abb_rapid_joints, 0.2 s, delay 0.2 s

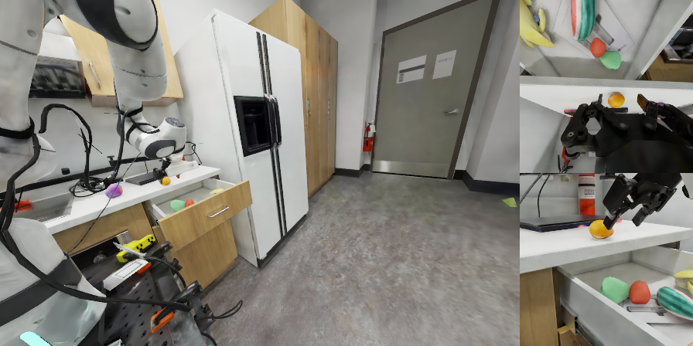R joints -33 37 75 -145 12 174 -78, 440 -341 239, 64 10 -76, -15 99 1, 80. Camera -439 -182 449, 71 -63 -30, -69 -71 -13
MoveAbsJ [-33.4,37.4,74.9,-144.8,11.7,174.1,-77.9], vmax, fine, tool0;
g_MoveTo 80.1;

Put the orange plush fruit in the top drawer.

MoveAbsJ [-35.8,45.2,78.3,-144.9,11.7,176.9,-80.9], vmax, fine, tool0;
g_MoveTo 80.5;
